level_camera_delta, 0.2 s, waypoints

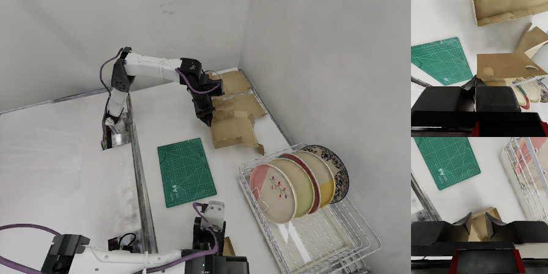R 12 669 70, 10 73 68, 99 0 -14, 35. L 15 658 492, 22 97 5, 96 -23 14, 2. Camera 825, 0 84 54, 100 0 0

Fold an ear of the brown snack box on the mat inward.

R500500500500500500501 L495496499498503501498
